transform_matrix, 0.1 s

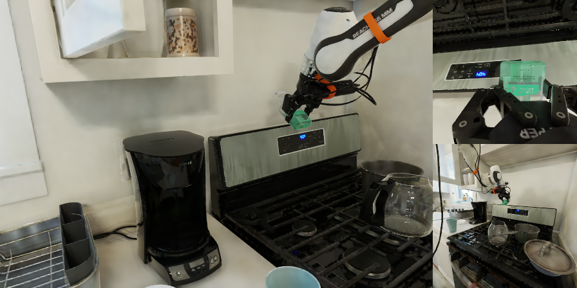R 719 -22 322, 50 -12 -86, 12 99 -6, 65. Camera 54 667 468, 84 -48 -24, -50 -86 -4
matrix: -0.860 0.120 0.496 0.719 0.071 0.991 -0.115 -0.022 -0.505 -0.064 -0.861 0.322; gripper: 0.065

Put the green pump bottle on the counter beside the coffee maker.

matrix: -0.869 0.128 0.478 0.706 0.082 0.990 -0.116 0.009 -0.488 -0.062 -0.870 0.326; gripper: 0.024
